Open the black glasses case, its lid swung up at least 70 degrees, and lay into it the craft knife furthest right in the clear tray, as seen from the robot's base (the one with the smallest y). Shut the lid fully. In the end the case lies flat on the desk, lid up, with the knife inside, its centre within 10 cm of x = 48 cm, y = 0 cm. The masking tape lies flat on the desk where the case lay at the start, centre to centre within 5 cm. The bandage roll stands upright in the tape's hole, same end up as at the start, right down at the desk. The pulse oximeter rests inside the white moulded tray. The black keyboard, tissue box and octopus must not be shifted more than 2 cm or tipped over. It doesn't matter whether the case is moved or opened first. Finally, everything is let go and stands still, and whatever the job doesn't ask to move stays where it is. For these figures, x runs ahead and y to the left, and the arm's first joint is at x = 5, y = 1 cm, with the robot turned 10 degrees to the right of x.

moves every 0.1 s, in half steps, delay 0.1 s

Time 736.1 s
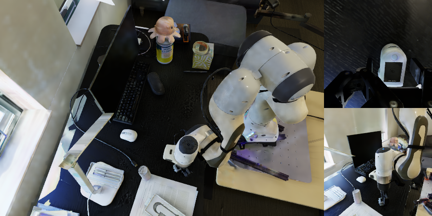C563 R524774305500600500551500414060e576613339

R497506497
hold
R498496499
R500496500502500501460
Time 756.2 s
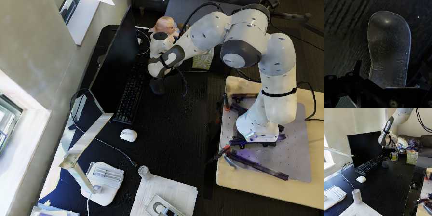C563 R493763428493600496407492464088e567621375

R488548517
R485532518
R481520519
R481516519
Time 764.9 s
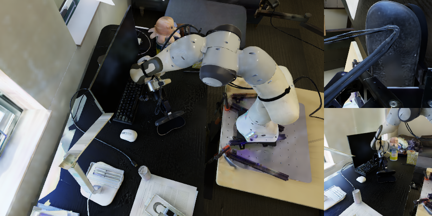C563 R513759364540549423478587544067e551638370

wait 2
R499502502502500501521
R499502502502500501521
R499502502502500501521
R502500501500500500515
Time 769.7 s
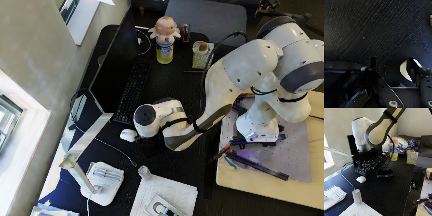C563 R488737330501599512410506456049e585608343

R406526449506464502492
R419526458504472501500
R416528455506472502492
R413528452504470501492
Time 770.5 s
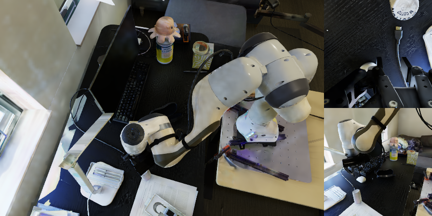C563 R470739314492599512427503432032e574616336

R405530445505464504491
R419530458504472501500
R416534457504470501488
R411538458504468501488
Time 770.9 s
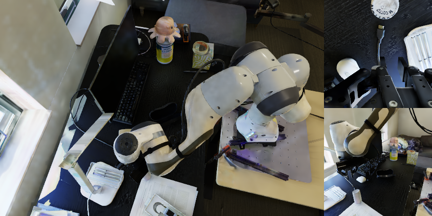C563 R462740306488599511437501422023e570620333

R402538452503464503488
R397550461503462503500
R398560470503462503500
R404566483503466503500
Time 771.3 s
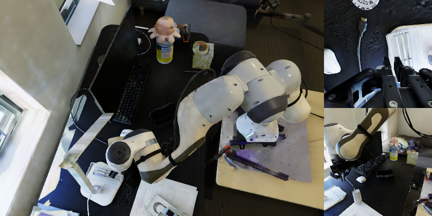C563 R453742299484598510451500413011e565627330

R419562490503472503500
R430556498502476501500
R442550503502480501500
R449544505502484501500
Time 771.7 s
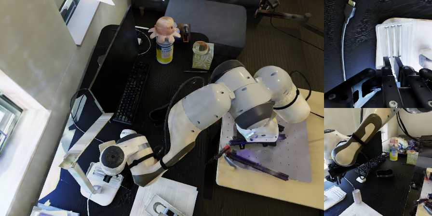C563 R443749296480598508464500407011e558635329

R457540508502486501500
R461540507502488501500
R463540508501488498500
R465540509501490498500
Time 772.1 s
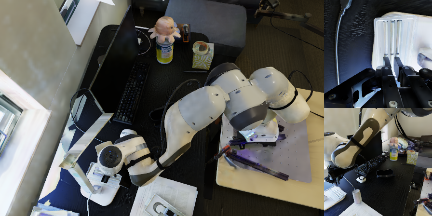C563 R440751296478597507469500405011e556638329

R463540508501490498500
R467536509501492498500
R472532507501492498500
R476530506
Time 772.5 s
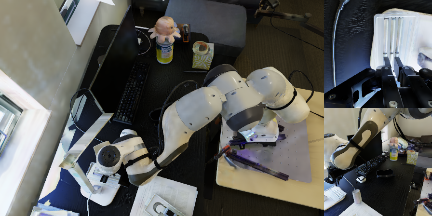C563 R438753297478597506472500404011e555640330

R478526507
R480526508
R480526508
R481524506
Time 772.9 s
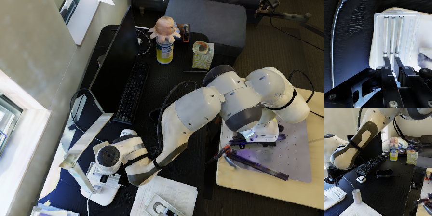C563 R438754297478597506473500404011e554641330

R484516503
R490504499
R497496497
R503490497
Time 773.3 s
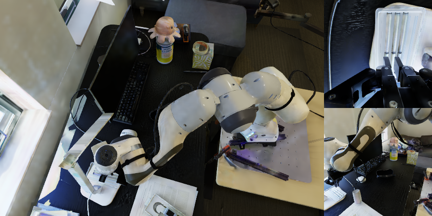C563 R435757298479597506474500403011e552644330

R505490498
R506494500
R508496503
R508498503
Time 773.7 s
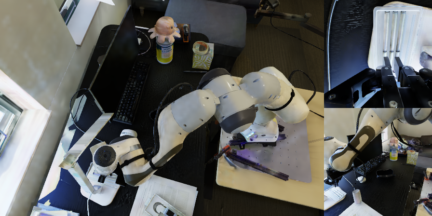C563 R435756297479598506474500403011e552645330

R508498503
R508498503
R508498503
R508498503
R508498503
R508498503
R506496502
R504496501
hold
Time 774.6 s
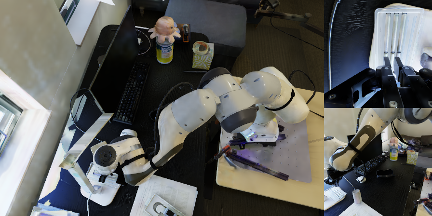C563 R436756298479598506474500403011e552644330

hold
hold
hold
R496502499
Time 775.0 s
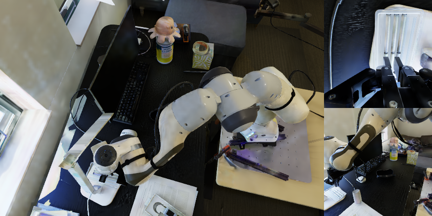C563 R436756298479598506474501403011e552644330

R496502501
R492516504
R489530507
R487544506
R483554505
R480548501499498504500
R479546499
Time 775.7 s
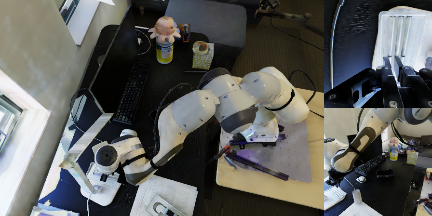C563 R437760299480598507474501403011e551645330

R480540497
R480534497
R480528497
R478526496
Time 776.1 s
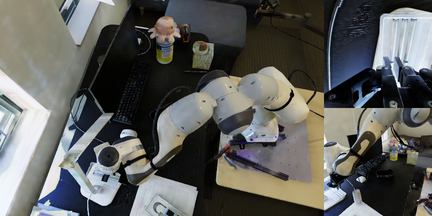C563 R437764300479598507474501403011e550647330

R479528494
R479530494
R479532494
R477526494
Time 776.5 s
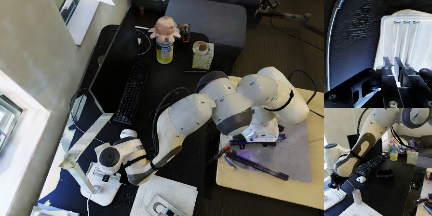C563 R437767300479598507474501403011e550648330

R477520494
R475514493
R475512493
R477512494
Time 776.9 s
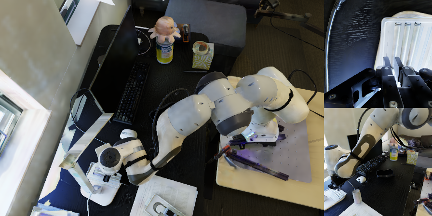C563 R437768300479598507475501403011e550649329

R477514494
R479512494
R480508495
R486502497
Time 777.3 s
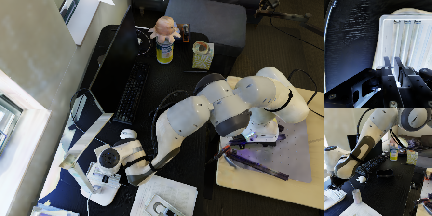C563 R435769299479597507475501403011e549651329

R492498499
R497496501
R504494501
R506496500
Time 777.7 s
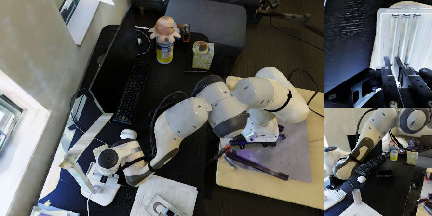C563 R433770299478597506475501403011e548653329

R507498498
R507498498
R507498498
R507498498
R507498498
R507498498
R507498498
R506498500
R506498502
R506498502
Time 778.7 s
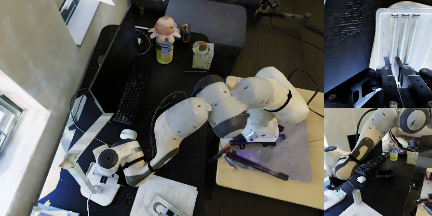C563 R433770299478597506475500403011e548653329

R506498502
R506498502
R506498502
R504498501
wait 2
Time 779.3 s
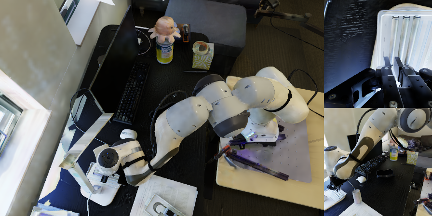C563 R434769299478597506475500403011e548652329

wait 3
R498504499
R498508499
R498512499
R498516499
R496520499
R496522499
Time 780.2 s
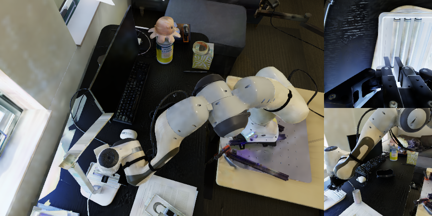C563 R435770299479598506475501403011e548652330

R494524498
R491526497
R489522496
R489522496
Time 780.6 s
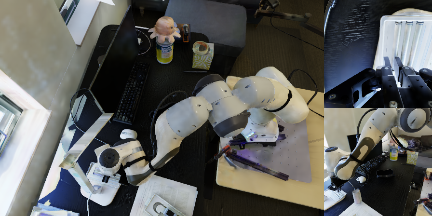C563 R435771300479598506475501403011e548652329

R489522496
R489522496
R489522496
R491522497
R492522499
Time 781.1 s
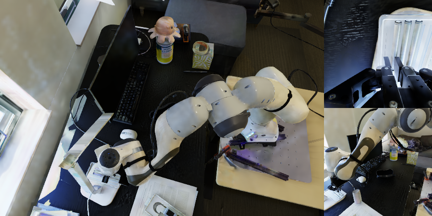C563 R435771299479597506475500403011e548652329

R494520500
R494520500
R494520500
R494520500
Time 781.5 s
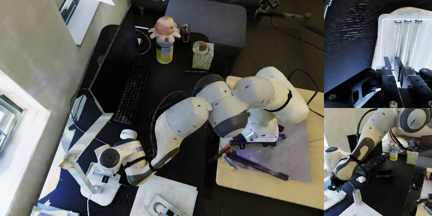C563 R435771299478597506475500403011e548652330

R494520504
R497520509
R497520514
R500520519
R500520517
R503520516
R504522512
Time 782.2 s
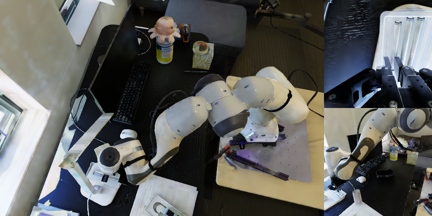C563 R434771300478597505475499403011e548652330

R505520510
R505510510
R505498510
R506490508
R506480506
R504482501
R502484494
R503484492
R503484492
R502484494
R501484496
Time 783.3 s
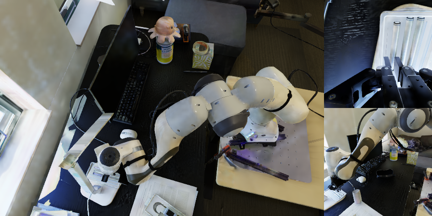C563 R434771300478597505475499403011e548652330

R501484498
R501484498
R499486497
R501492498
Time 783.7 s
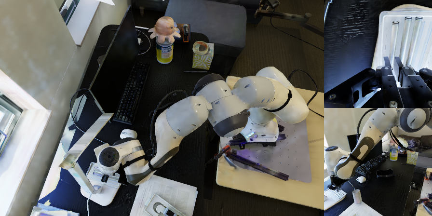C563 R434769299478597505475500403011e548652330

hold
hold
R499504504
R498504506
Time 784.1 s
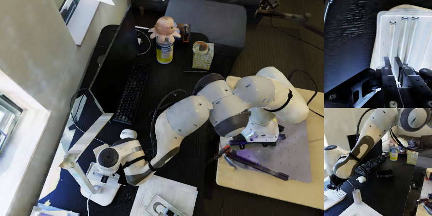C563 R434768299478597505475500403011e549651330

R499504504
hold
hold
hold
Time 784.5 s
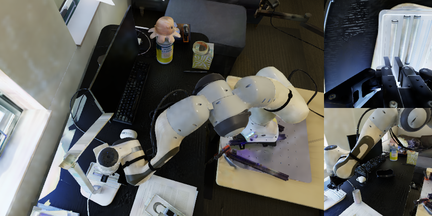C563 R434768299478597506475500403011e549651330

hold
hold
hold
hold
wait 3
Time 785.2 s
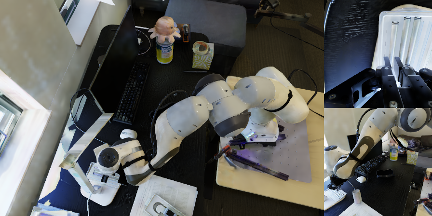C563 R435769299479597506475501403011e549652329

hold
R496504499
R496508499
R496512499
R494516498
R492516497
R491518497
R489516496
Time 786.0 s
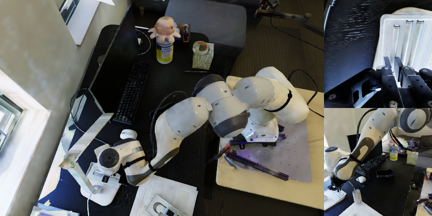C563 R435771300479598506475501403011e548652329

R490520499
R490520499
R490518499
R490514499
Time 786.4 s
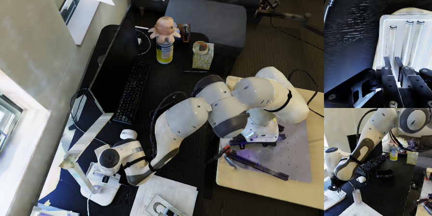C563 R435772300479598506475501403011e548653329

R488506498
R489504496
R489504496
R491504497
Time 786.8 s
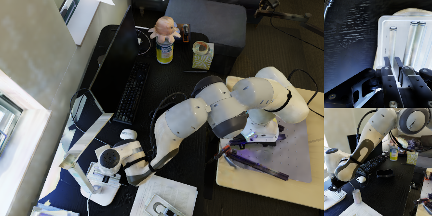C563 R435773300479598506475501403011e548654329

R492504497
R496504499
hold
hold
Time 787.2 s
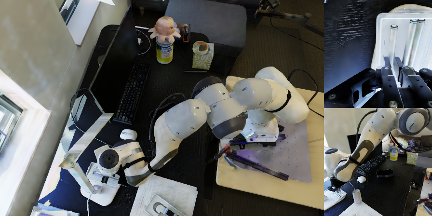C563 R434773299478597506475500403011e548655329

hold
hold
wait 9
R502502501501500498489
R502502501501500498488
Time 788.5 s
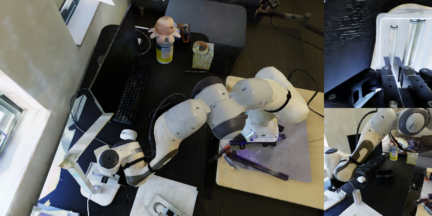C563 R433773299478597506475500403011e548655329

R502502501501500498489
R503502503501500498491
R503502503501500498491
R503502503501500498491
R503502503
R503502503
R503502503
R503502503
R503482503
R503462503
R508440503
R511418504
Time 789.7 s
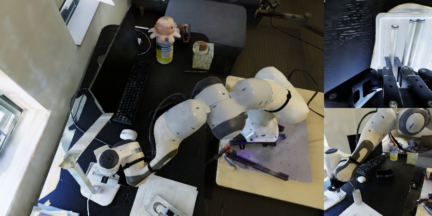C563 R433773299478597506475500403009e548655329

R536392511
R562372516
R600368536501496496491
R598396535502496494491
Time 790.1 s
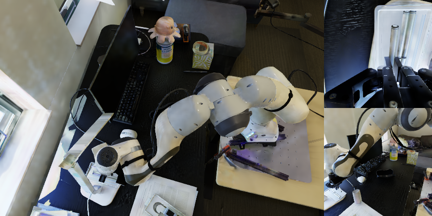C563 R434761299477597505474499403009e551647330

R617400548502492494491
R617422559503486497491
R618438568503478497491
R617450576503472497491
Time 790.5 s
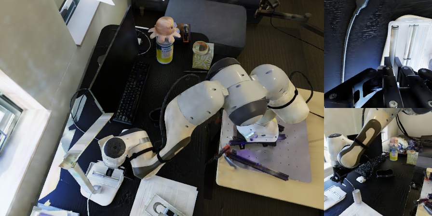C563 R444753304479598505475500403009e557634333

R595458562503476497491
R591460560503476497491
R592462558503474499491
R597462562503470499491
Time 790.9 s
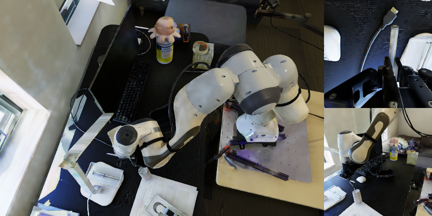C563 R455751313481598505483502401009e563625337

R584464549501476498491
R587460552501474498491
R591460554501472498491
R598460558501470498491
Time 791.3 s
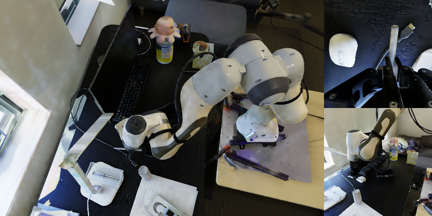C563 R463750322482598504491503400009e568619342

R586462546500476500491
R587460548500476500491
R591460548500474500491
R599462555501470498491
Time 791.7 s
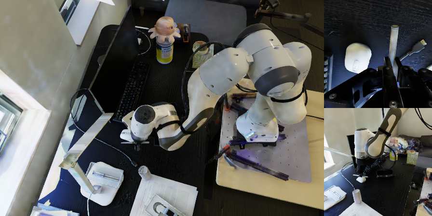C563 R472749330483599504500504400009e573614346

R584464543500476500491
R588462544500476500491
R590462545500474500491
R598462552500472500491
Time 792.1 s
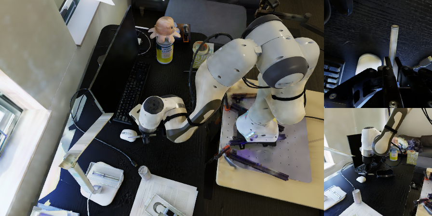C563 R480748338485599503509505401009e579610350

R583464540500476500491
R586464544500476500491
R590464545500474500491
R596464551500472500491
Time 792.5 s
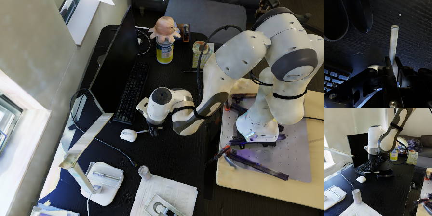C563 R489747346486599502518505402009e585606353

R581466540499478502491
R584464543499476502491
R588466544501474503491
R596466553501472503491
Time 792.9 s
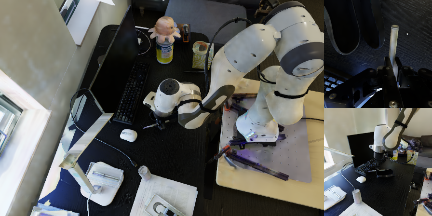C563 R498746353488599501527504404009e591604355

R583468542501478503491
R582482544501476503491
R577494540501476503491
R575502540501476503491
